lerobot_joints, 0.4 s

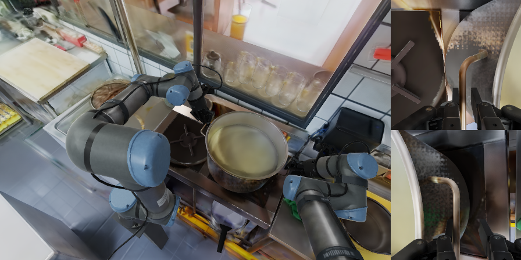R joints -72 -84 -128 -39 110 24, 453 -199 187, 18 42 -89, -1 -90 -43, 32. L joints -72 -89 -113 -77 67 21, 470 215 200, -1 -42 -91, -2 -91 42, 16. Camera -88 -62 1006, 50 31 -81, 53 -85 0
{"right_j1.pos": -71.8, "right_j2.pos": -84.3, "right_j3.pos": -127.8, "right_j4.pos": -38.9, "right_j5.pos": 110.0, "right_j6.pos": 24.1, "right_grip.pos": 37, "left_j1.pos": -71.6, "left_j2.pos": -88.8, "left_j3.pos": -112.8, "left_j4.pos": -76.9, "left_j5.pos": 67.0, "left_j6.pos": 20.8, "left_grip.pos": 19}

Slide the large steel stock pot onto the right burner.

{"right_j1.pos": -72.5, "right_j2.pos": -84.3, "right_j3.pos": -127.7, "right_j4.pos": -39.3, "right_j5.pos": 109.9, "right_j6.pos": 23.6, "right_grip.pos": 36, "left_j1.pos": -72.1, "left_j2.pos": -88.8, "left_j3.pos": -112.9, "left_j4.pos": -76.7, "left_j5.pos": 66.8, "left_j6.pos": 20.4, "left_grip.pos": 18}
